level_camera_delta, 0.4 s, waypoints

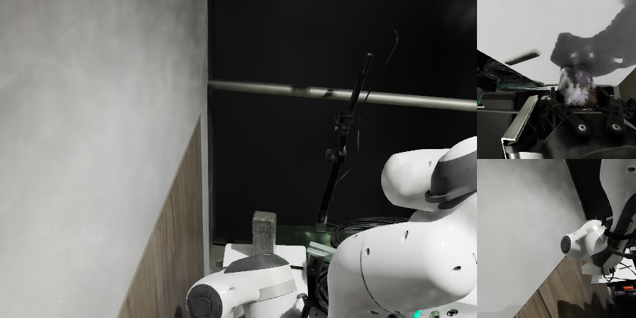R 55 883 766, 32 62 71, -92 4 39, 71. Camera 976, 0 59 81, 100 0 0

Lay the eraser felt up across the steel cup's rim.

R498496493500500500516
